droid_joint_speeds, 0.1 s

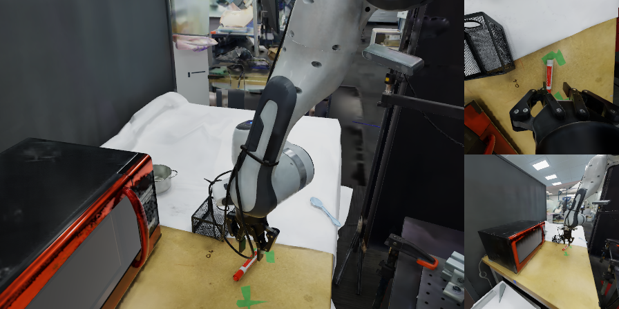R joints 1 43 -4 -127 15 168 -102, 504 -52 55, -2 -1 -100, -99 10 2, 48. Camera 235 544 676, 42 -78 -47, -88 -48 0

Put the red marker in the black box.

[0.00, 0.00, 0.00, 0.00, 0.00, 0.00, 0.00, 0.45]
